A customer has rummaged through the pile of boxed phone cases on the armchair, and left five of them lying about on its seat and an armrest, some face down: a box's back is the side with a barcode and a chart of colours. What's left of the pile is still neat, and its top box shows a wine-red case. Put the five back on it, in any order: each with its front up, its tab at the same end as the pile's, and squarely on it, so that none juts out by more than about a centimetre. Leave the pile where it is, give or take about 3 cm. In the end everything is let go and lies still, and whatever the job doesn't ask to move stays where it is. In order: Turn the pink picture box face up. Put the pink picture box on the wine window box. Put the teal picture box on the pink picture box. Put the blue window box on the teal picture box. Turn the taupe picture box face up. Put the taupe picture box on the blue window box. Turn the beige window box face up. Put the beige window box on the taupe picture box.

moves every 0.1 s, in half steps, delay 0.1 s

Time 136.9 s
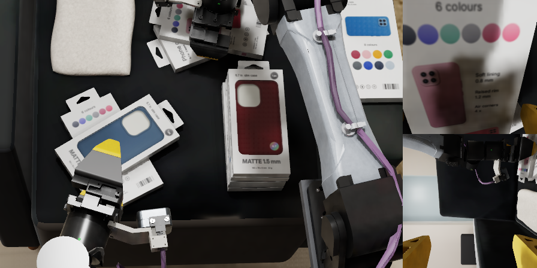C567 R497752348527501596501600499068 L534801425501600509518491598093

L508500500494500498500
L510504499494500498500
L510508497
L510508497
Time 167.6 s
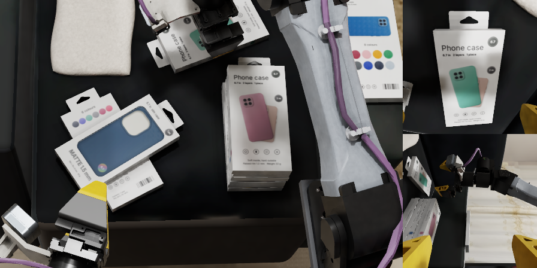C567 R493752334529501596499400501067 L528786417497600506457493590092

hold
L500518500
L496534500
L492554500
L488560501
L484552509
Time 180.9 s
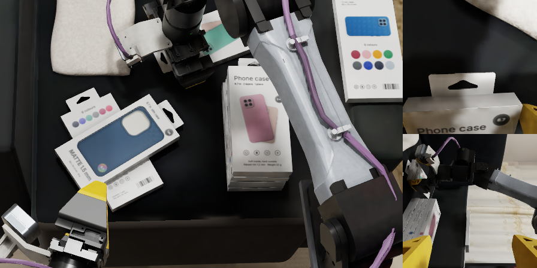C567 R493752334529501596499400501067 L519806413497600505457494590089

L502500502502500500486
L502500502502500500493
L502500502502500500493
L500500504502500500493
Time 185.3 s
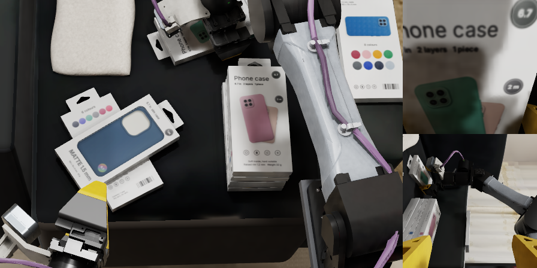C567 R493752334529501596499400501067 L534807426499600502459497591092

hold
hold
hold
hold
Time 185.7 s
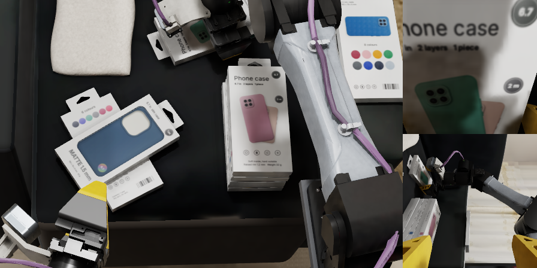C567 R493752334529501596499400501067 L534807426499600502459497591092

hold
hold
hold
hold
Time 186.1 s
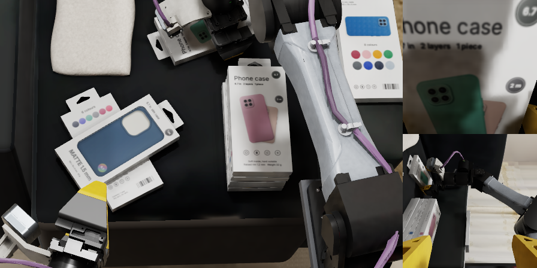C567 R493752334529501596499400501067 L535807426499600502458498591092

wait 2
L498500498498500500493
L498500498498500500493
L498502498498500500486
L500502496498500500486
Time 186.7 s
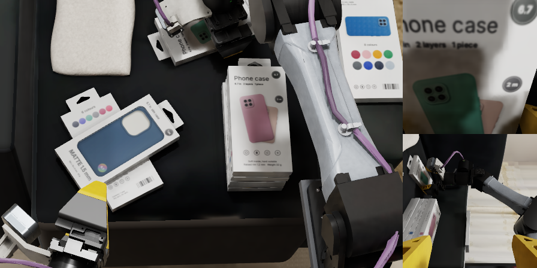C567 R493752334529501596499400501067 L535807426499600502458498591088

L498502496500500500493
L500502496500500500493
L500480496500500500493
L500460496
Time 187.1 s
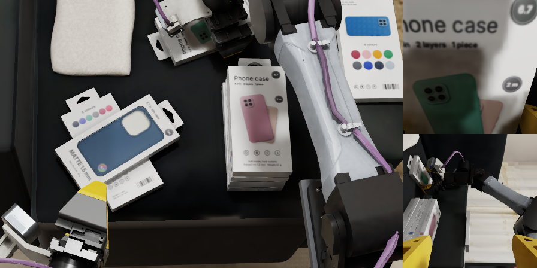C567 R493752334529501596499400501067 L535807426499600502458498591087

L500420494500508500490
L498382502500514500490
L495348518506530500490
L488362545516528501490
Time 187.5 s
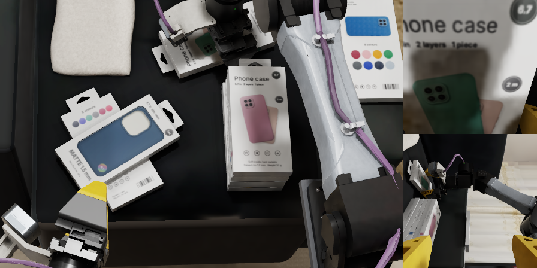C567 R493752334529501596499400501067 L536804419501600495459505591087

L488356543516538501490
L495364526514546499490
L502362498506554498490
L507360482508558496490
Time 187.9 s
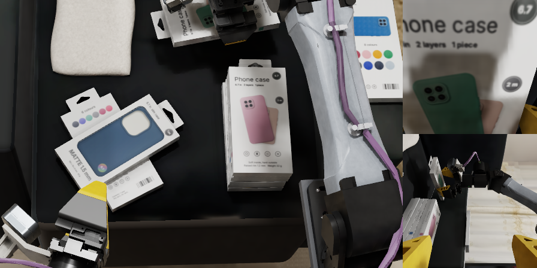C567 R493752334529501596499400501067 L536788422500600498473502596087

L511360477510560497490
L514390467512556497490
L516422465514552497490
L509450486516584497490
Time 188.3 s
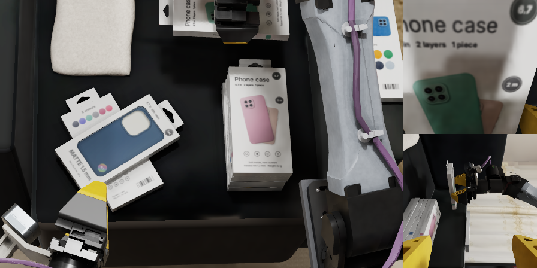C567 R493752334529501596499400501067 L538772412501600494501506600087

L503464514518618497490
L496462542524646497490
L494460546526660497490
L498460530524628497490
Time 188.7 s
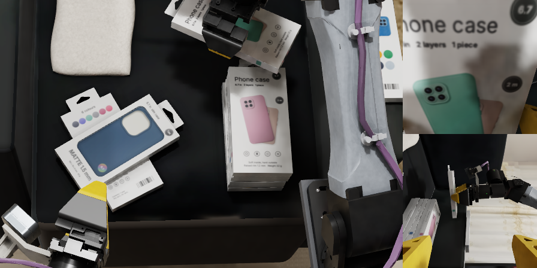C567 R493752334529501596499400501067 L539771406502600491542507590087

L505460512522592497490
L513460485520568497490
L519456473522558497490
L512456499524542497490
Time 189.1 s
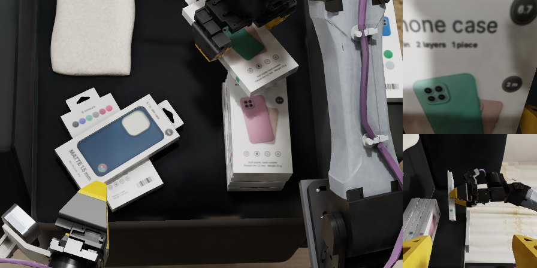C567 R493752334529501596499400501067 L541772399502599489584504555087

L514458501528542497490
L516462499530544498490
L518462491526542497490
L523466487524544497490
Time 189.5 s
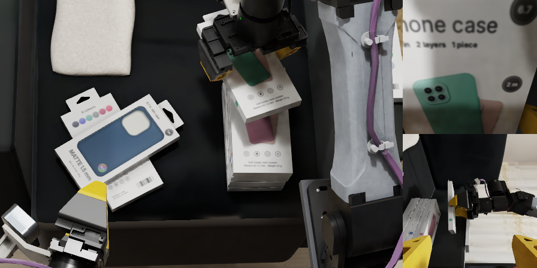C567 R493752334529501596499400501067 L544771389502599489592502538087

L523472489526546497490
L520472491526542497490
L518492493526538495490
L514510505526534497490
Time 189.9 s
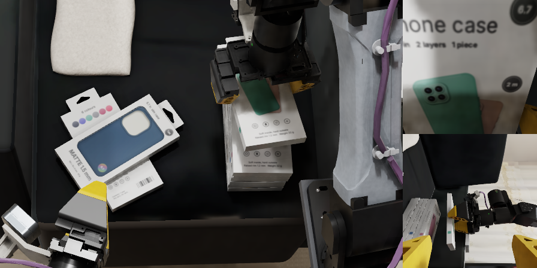C567 R493752334529501596499400501067 L547771379502599488597501522087

L514520505526532497490
L511512517524526497490
L509520524522518497490
L505526528520512497490
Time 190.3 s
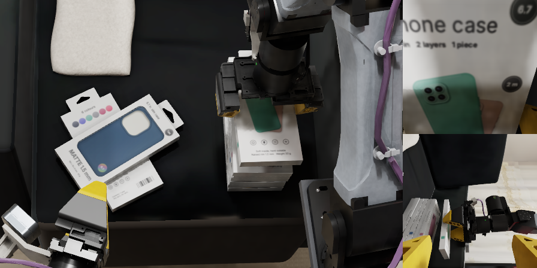C567 R493752334529501596499400501067 L549774374502600491600499508087

L507532522516508497490
L507528518514508495490
L507520522514506495490
L507508526514506497490
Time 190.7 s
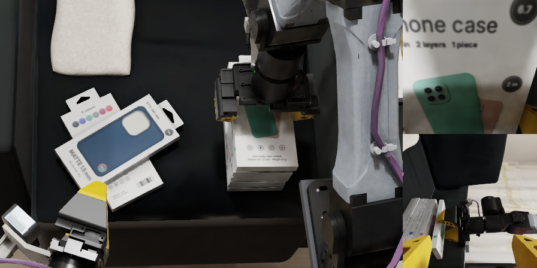C567 R493752334529501596499400501067 L549779374501600492600499506087

L505508528514504497490
L505508528516504497490
L505512528516504497490
L504514530514504497490
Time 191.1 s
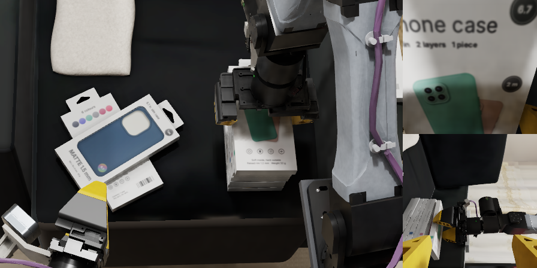C567 R493752334529501596499400501067 L549781373501600493600499506087

L504508530514504497490
L504504530514504497490
L502502530514504497490
L502502530514504497490
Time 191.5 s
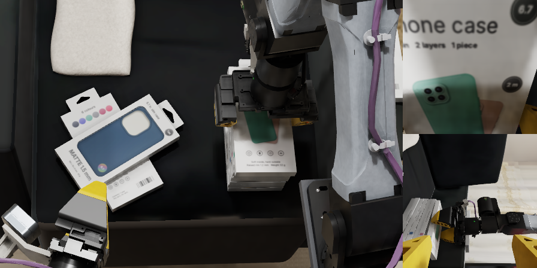C567 R493752334529501596499400501067 L549782373501600493600499506087

L502502530514504497490
L502502530514504497490
L503500528512504497490
L503498524510502497490
L501496516508502498490
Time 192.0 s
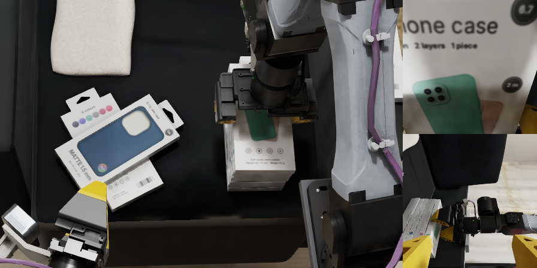C567 R493752334529501596499400501067 L550783375502600497600498504087

L501496510
L500496504
L500496498
L500496498
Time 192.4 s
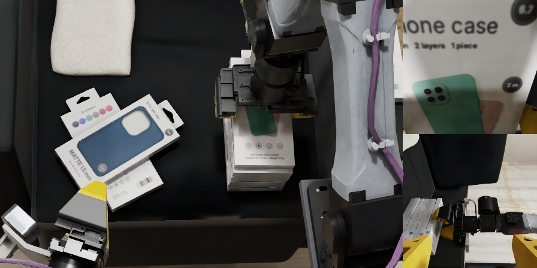C567 R493752334529501596499400501067 L550783377503600499600497504087

L500496498
L500496498
L500496498
L500496498
L500496498
L500496498
L500496498
L500496498498500500514
L500496500500500500506
L500496502500500500505
L500496502
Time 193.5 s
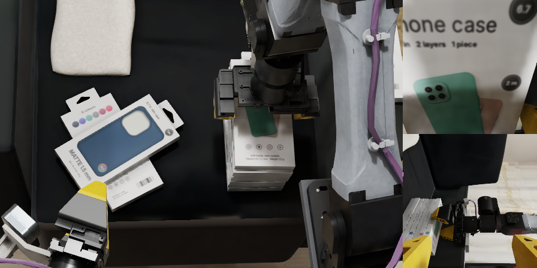C567 R493752334529501596499400501067 L550783377503600499600497503092

hold
hold
L495482518506500500500
L492466536512500503500
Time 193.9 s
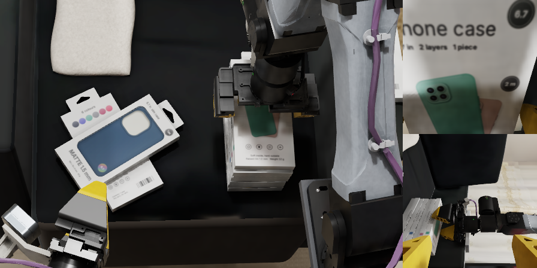C567 R493752334529501596499400501067 L550783378503600500600497503092

L487450529510500503500
L481446513
L459466484
L438486463494500498500
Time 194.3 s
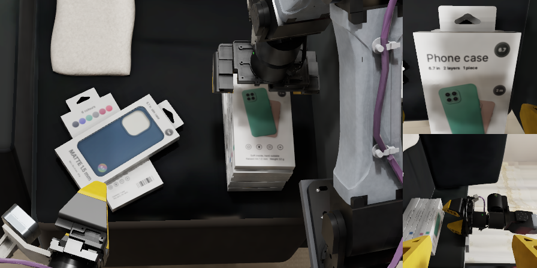C567 R493752334529501596499400501067 L548775384501600508600499502092

L420500452492498498500
L416504452492500500500
L420504460494504500500
L420506464496506498500
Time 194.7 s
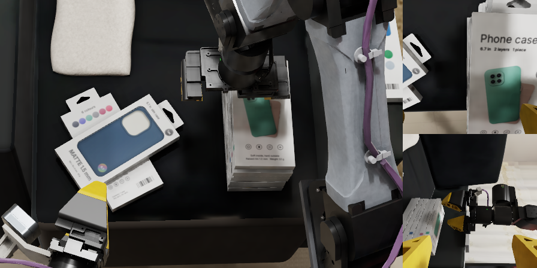C567 R493752334529501596499400501067 L536773379501600507600498506092

L437506475496506498500
L433510481498506498500
L429514482498506498500
L419520476498506498500
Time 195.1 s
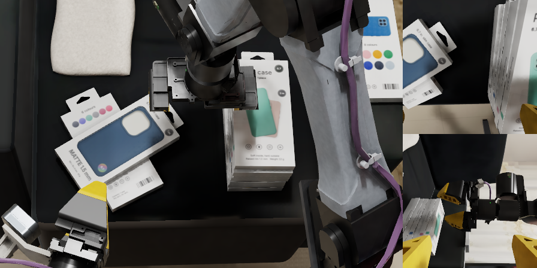C567 R493752334529501596499400501067 L525773375501600507600499505092

L433526473494504498500
L448540467492510498500
L460546468490516497500
L460548468492518500500
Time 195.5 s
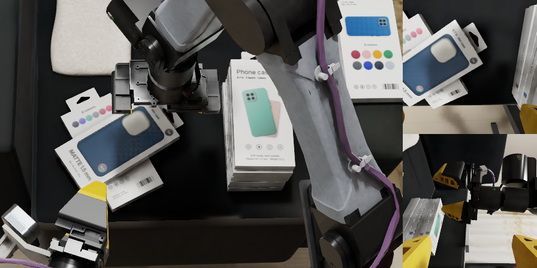C567 R493752334529501596499400501067 L513773374499600509600501503092

L457544470492514502500
L467538474494512502500
L475540483494512504500
L481542485496512506500
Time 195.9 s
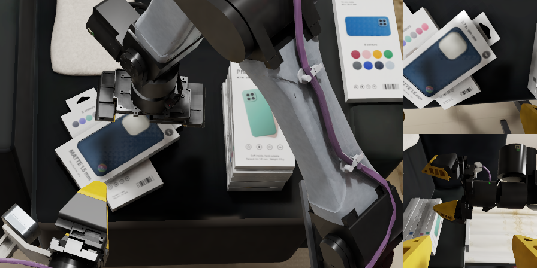C567 R493752334529501596499400501067 L508776371500600508600501496092

L479544489496510506500
L475544489498508508500
L473542489497508510500
L472542491497506510500
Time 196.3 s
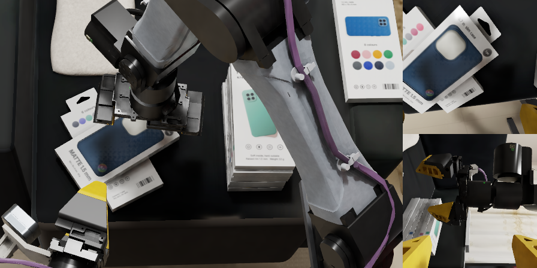C567 R493752334529501596499400501067 L508779370500600507599501490092

L472542491497506510500
L476536491495550512500
L476530491493594514500
L478526491491630518500
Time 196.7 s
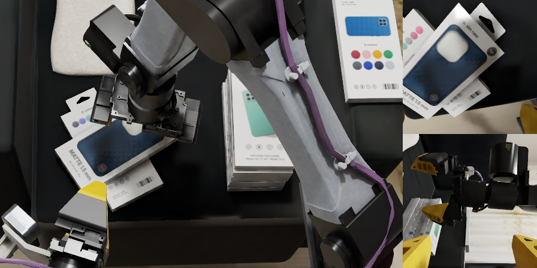C567 R493752334529501596499400501067 L507781370498600508597504477092

L480526491491648518500
L483526489491612514500
L485526489492570510500
L487526487494534506500
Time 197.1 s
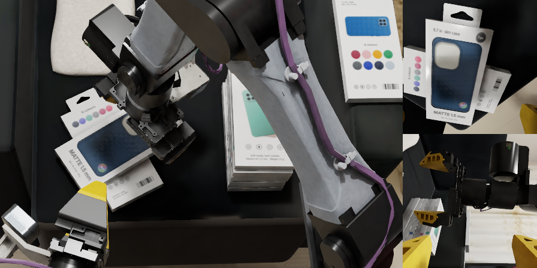C567 R493752334529501596499400501067 L506781370497600509566508426092

L487526487494516506500
L487526487494506504500
L487526487494502504500
L489522487
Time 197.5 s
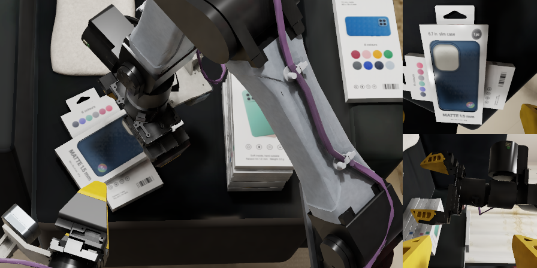C567 R493752334529501596499400501067 L505782370497600508557509418092

L492514492
L494506498
L496502502
hold
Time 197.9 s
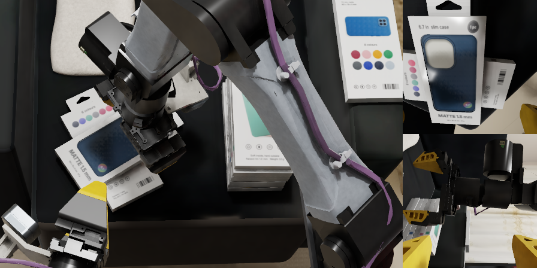C567 R493752334529501596499400501067 L504785369496600506557508418092

hold
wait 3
L496514498
L490530496
L482546495
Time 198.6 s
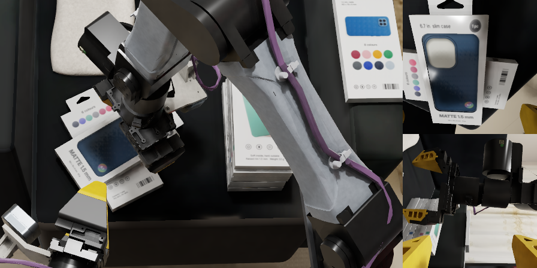C567 R493752334529501596499400501067 L504785369495600506557508418092

L480548495
L480542499
L484528503
L488522505
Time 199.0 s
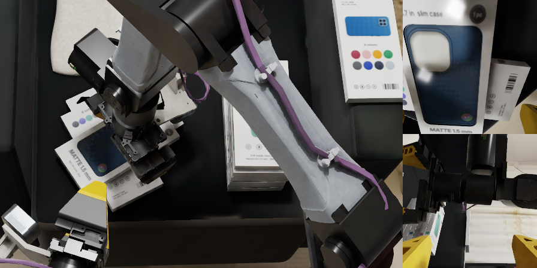C567 R493752334529501596499400501067 L501794367496600505559507420092

L490518505
L492518506
L494518504
L496514502
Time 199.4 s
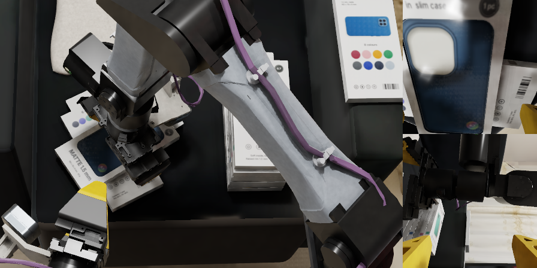C567 R493752334529501596499400501067 L499797368495600506559507419092

L496512504
L498512506
L498510506
L500508504
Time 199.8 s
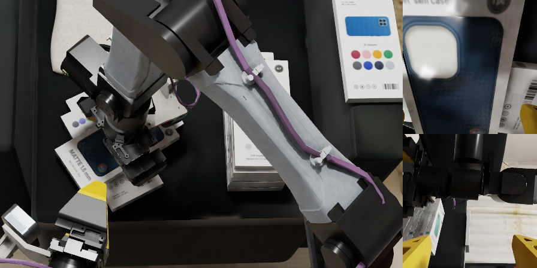C567 R493752334529501596499400501067 L498799369495600506559508419092

L502504502
hold
hold
hold
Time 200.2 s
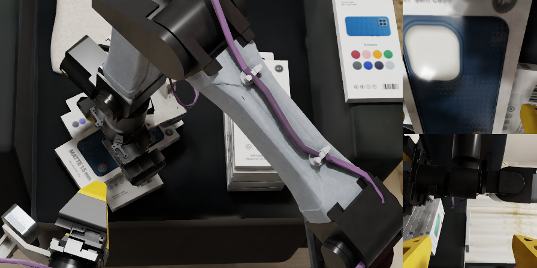C567 R493752334529501596499400501067 L498800369495600506558508419092

L504500500
hold
hold
hold
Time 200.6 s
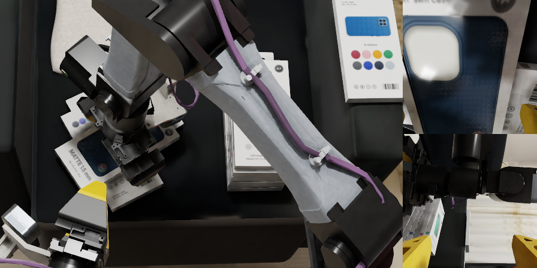C567 R493752334529501596499400501067 L498800369495600506558508419092

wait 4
L500502506
L496502510502498498500
L495502512
L497502512
L502502508
